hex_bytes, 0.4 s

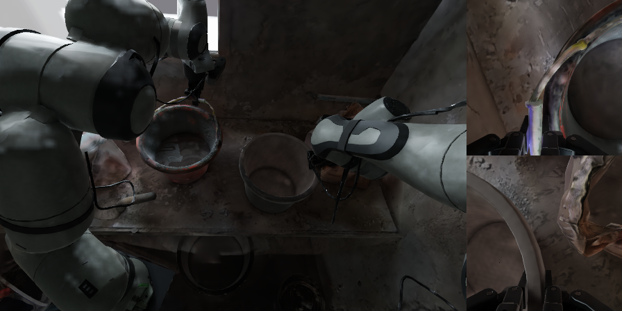R 312 680 444, -14 97 21, 99 15 0, 19. L -109 637 696, -3 100 -7, -30 -7 -95, 15. Camera 847, 4 82 57, 100 -5 0

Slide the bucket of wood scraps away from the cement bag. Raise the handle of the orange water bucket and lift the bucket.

8068078037E97FE80DFFA800800800800800800FF9
